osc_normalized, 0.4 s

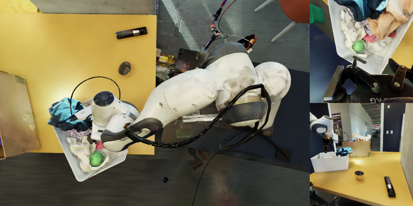R 621 338 235, 13 53 -84, -57 -65 -50, 88. Camera 392 170 1122, 2 -7 -100, -97 -23 0

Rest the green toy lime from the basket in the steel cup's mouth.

[0.016, 0.287, -0.080, -0.098, -0.094, 0.154, -1.00]
